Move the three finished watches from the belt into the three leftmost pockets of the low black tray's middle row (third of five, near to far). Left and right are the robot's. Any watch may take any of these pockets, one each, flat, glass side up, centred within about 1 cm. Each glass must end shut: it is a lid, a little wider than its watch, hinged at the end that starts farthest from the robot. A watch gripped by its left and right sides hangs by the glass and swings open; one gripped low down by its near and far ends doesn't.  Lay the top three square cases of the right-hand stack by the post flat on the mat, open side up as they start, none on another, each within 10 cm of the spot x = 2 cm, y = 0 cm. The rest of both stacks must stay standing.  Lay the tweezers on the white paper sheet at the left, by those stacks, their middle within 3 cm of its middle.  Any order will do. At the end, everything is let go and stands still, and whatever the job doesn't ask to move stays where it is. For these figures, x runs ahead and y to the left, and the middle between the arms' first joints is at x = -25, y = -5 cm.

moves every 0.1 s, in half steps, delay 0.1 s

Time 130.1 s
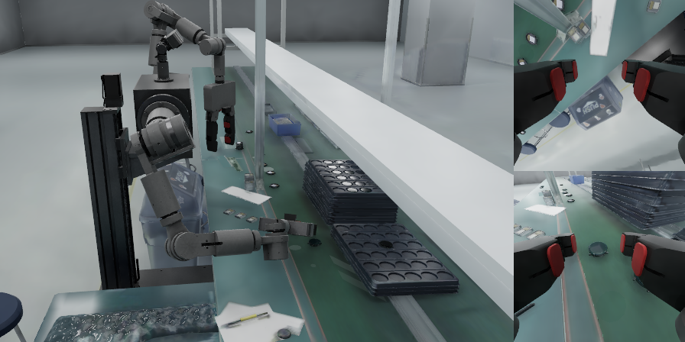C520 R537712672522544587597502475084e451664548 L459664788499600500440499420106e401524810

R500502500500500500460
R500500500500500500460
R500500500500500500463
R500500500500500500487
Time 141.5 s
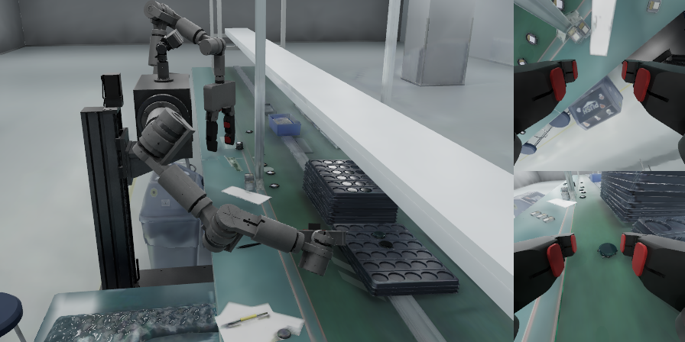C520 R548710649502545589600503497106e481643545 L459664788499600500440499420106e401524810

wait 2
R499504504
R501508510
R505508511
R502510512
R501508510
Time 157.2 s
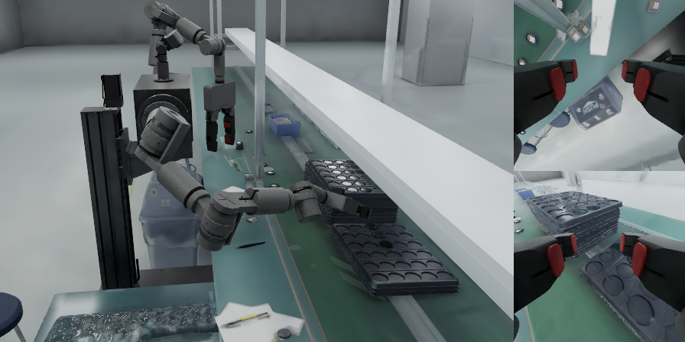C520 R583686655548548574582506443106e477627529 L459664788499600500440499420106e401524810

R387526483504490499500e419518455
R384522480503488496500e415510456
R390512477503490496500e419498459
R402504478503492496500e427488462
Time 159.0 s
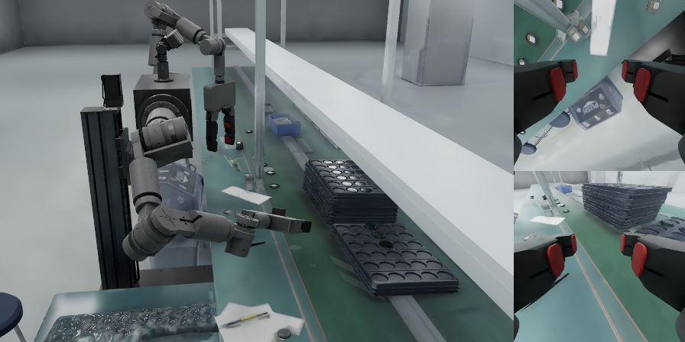C520 R528697649533543584592504462106e441629513 L459664788499600500440499420106e401524810

R388540491506486499500e428510498
R391534485506490499500e426500498
R398526480505494497500e426492498
R415520474503496496500e432486499
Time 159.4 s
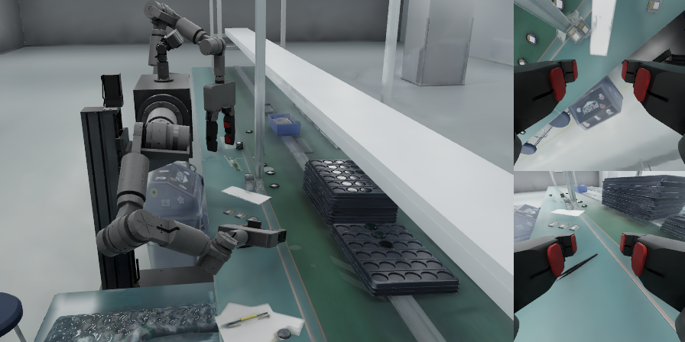C520 R505705647527539588595502470106e427631512 L459664788499600500440499420106e401524810

R431516474503498496500e443486500
R448510479e458486500
R470506486e474490500
R489502494e492498501
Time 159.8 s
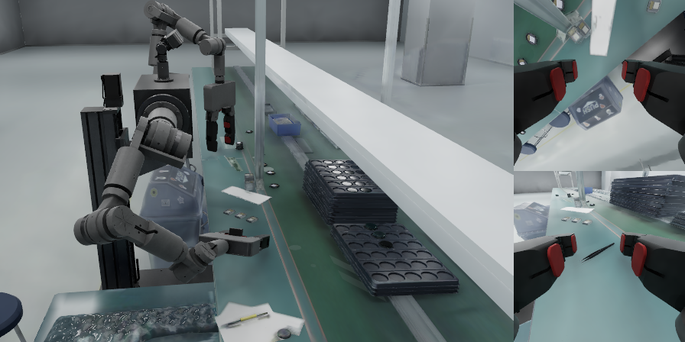C520 R492708642526537589596501472106e416628512 L459664788499600500440499420106e401524810

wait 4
R502500502
R502502502
R500504502
R501502504
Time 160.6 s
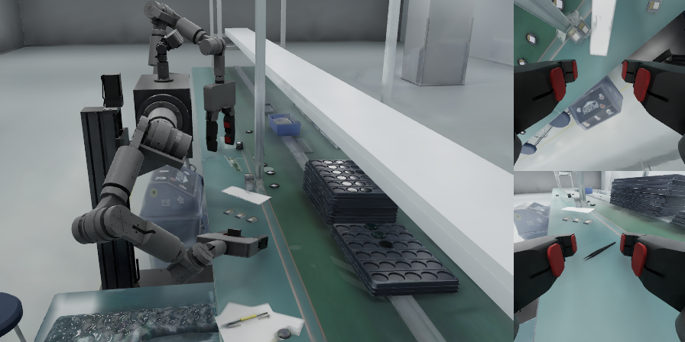C520 R491708642526537589596501471106e414628512 L459664788499600500440499420106e401524810

R501502504
R502502502
R502504502
R501504504
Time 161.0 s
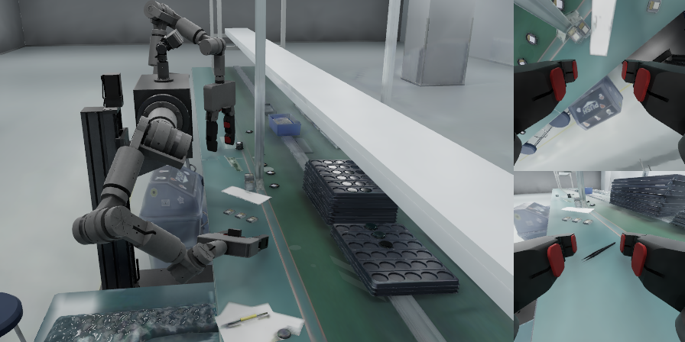C520 R492708643526537589596501471106e415629513 L459664788499600500440499420106e401524810

R501502504
R502504502
R501504504
R501502504
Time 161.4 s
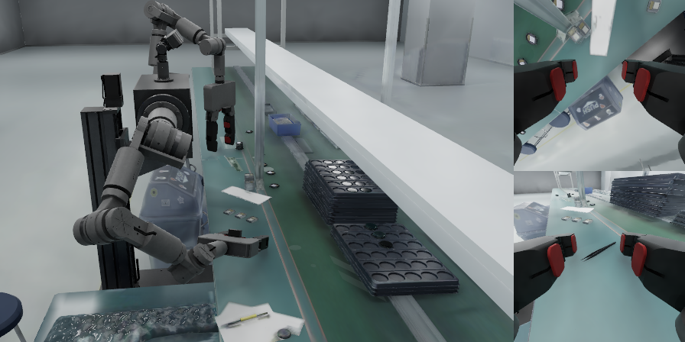C520 R492709643526537589596500471106e415629513 L459664788499600500440499420106e401524810

R502502502
R502504502
R501504504
R501502504
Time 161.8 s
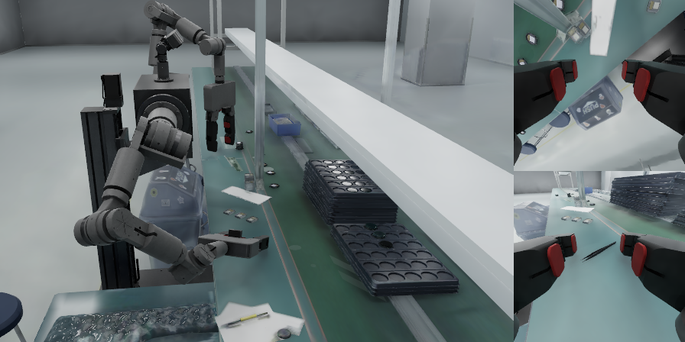C520 R492709644526537589596500471106e415630513 L459664788499600500440499420106e401524810

R502504502
R502504502
R501502504
R501502504
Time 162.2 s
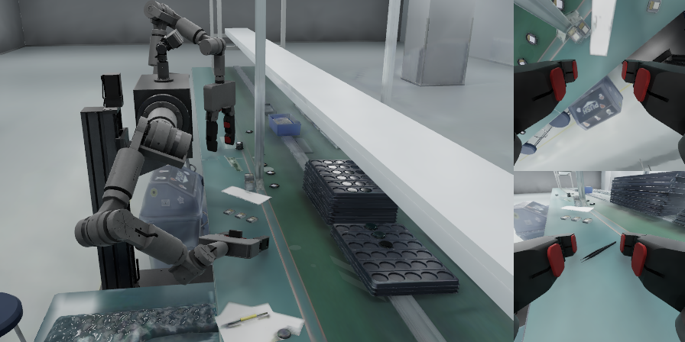C520 R492710644526537589596500471106e415631514 L459664788499600500440499420106e401524810

R499504504
R501504504
R502504502
R502502502
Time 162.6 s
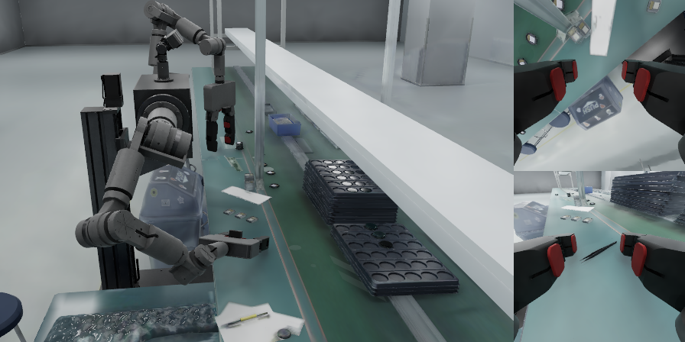C520 R492711645526537589596500471106e416632514 L459664788499600500440499420106e401524810

R501502504
R501504504
R501504504
hold
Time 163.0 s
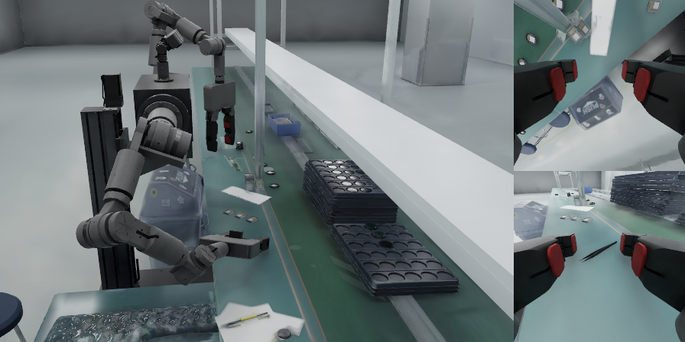C520 R493711646526537589596500471106e416633514 L459664788499600500440499420106e401524810

R502502502
R501504504
R501502504
R502502502
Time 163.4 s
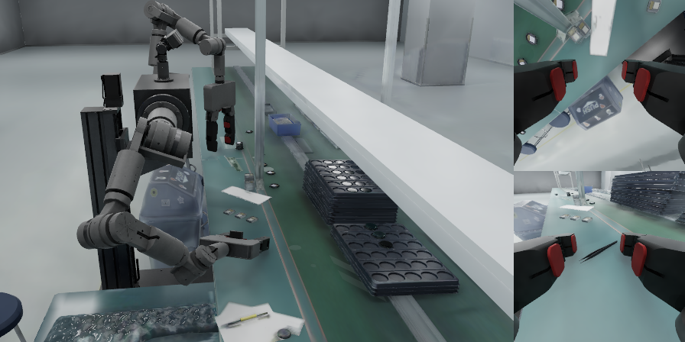C520 R493712647526537589596500471106e416633515 L459664788499600500440499420106e401524810

R502504502
R499504504
R500500500
R500500500
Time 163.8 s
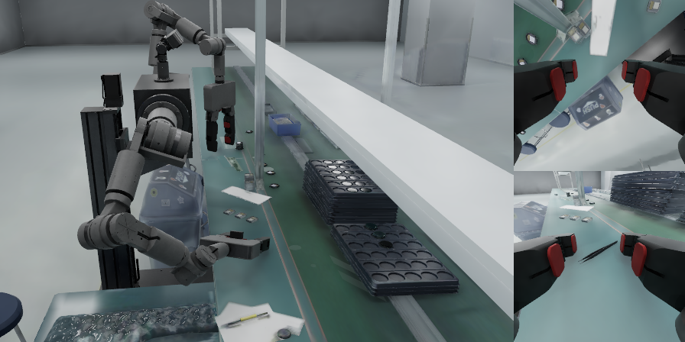C520 R493712647526537589596501471106e416634515 L459664788499600500440499420106e401524810

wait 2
R500502500500500500460
R500504500500500500460
R500504500500500500460
R500504500500500500460
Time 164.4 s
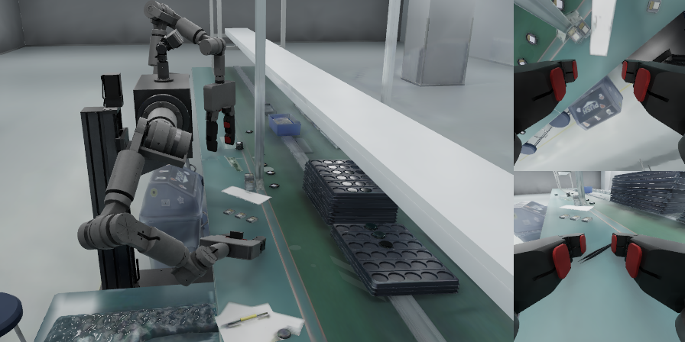C520 R493713647526537589596501471048e416634515 L459664788499600500440499420106e401524810

R500502500500500500475
R500500500500500500478
hold
hold
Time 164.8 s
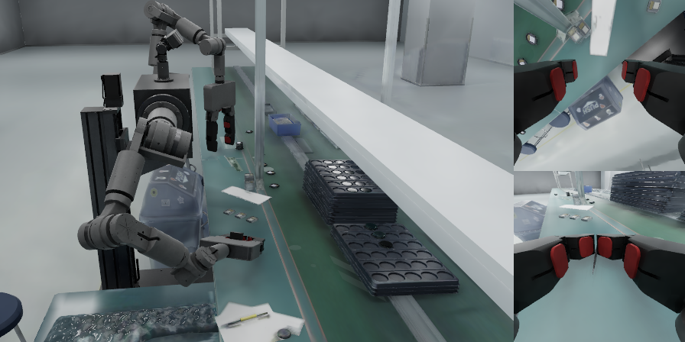C520 R493713647527537589596501471002e416634515 L459664788499600500440499420106e401524810

R500490502
R500480502
R502456500
R500436500
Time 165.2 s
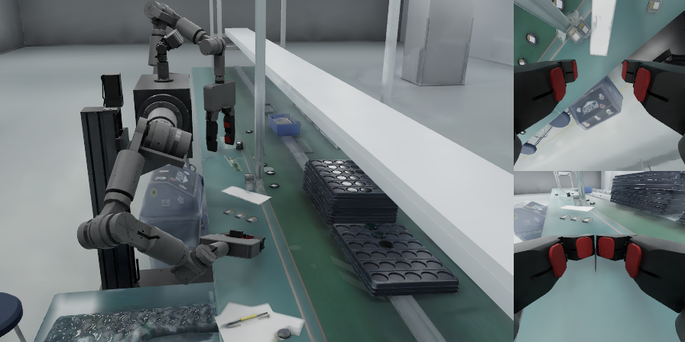C520 R493710647526537589596501471001e416633514 L459664788499600500440499420106e401524810

R500438518
R497444538
R499470522
R499494504
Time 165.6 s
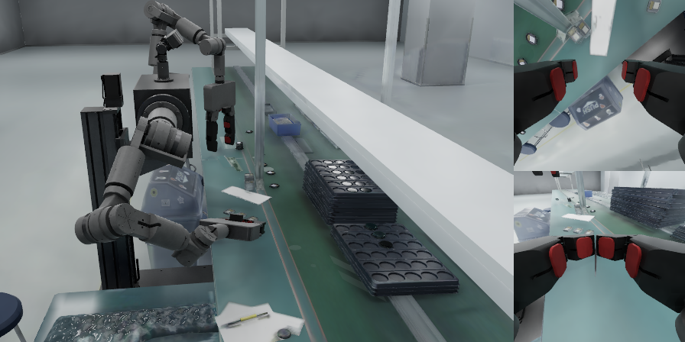C520 R493697652527536589596501471001e418626511 L459664788499600500440499420106e401524810

hold
hold
hold
R501502504e502504502
R508508515503502505499e503520508
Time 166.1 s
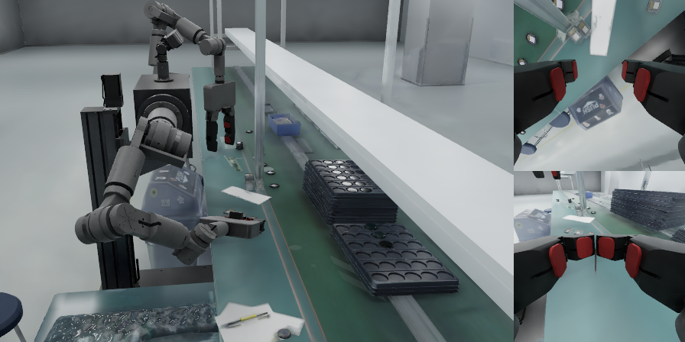C520 R493697652526536589596501471001e418627511 L459664788499600500440499420106e401524810

R518514529507506507499e507542519
R523518550511508512499e512560530
R524520572514508514499e525576542
R525518596518504515499e539586556
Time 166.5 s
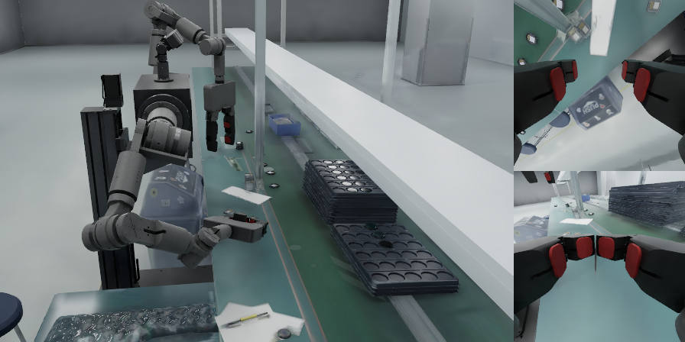C520 R496701660528533590594509468001e421636516 L459664788499600500440499420106e401524810

R521514624520500517499e557594570
R514506649518496517499e573592585
R505496670516490514499e592582597
R491488684513484512499e608568610
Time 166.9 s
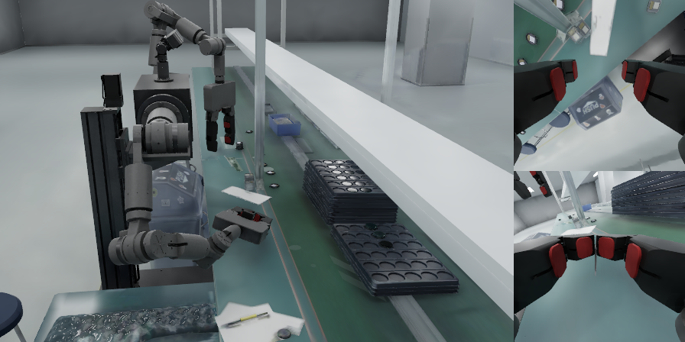C520 R499705688523525594592525471001e434654532 L459664788499600500440499420106e401524810

R475478694509478507499e621550622
R464476691504474503499e625526630
R455478680496472497499e625502634
R453484665491472489499e621478634
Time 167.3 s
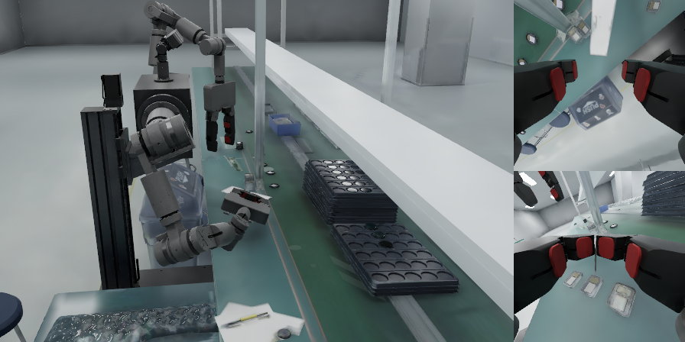C520 R493701728505522597594532488001e459663558 L459664788499600500440499420106e401524810

R456492645488474482499e609458630
R465500622487478480499e594444624
R478506600485482476499e578434612
R491510580485486476499e559432599
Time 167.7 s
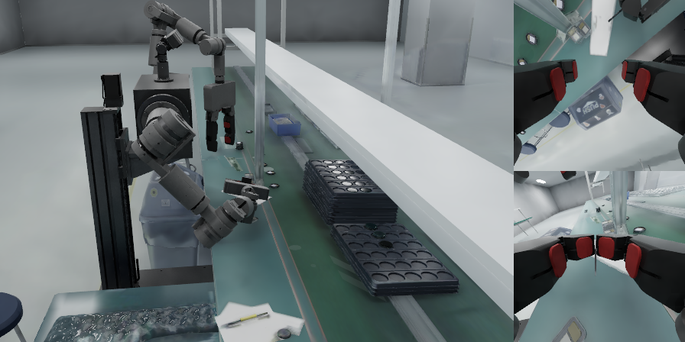C520 R484702757491531595598519503001e481654584 L459664788499600500440499420106e401524810

R502508561485488476499e543436585
R508506545489492478499e529446567
R508504531492494483499e518460547
R505502519495496491499e508476527
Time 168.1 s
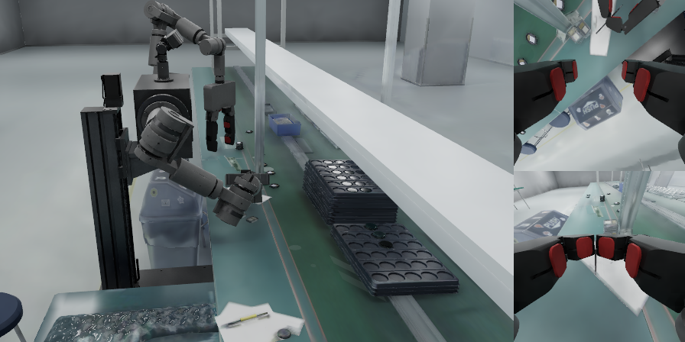C520 R484704769490542590600503509001e490642601 L459664788499600500440499420106e401524810

R503500506e503490510
hold
hold
hold
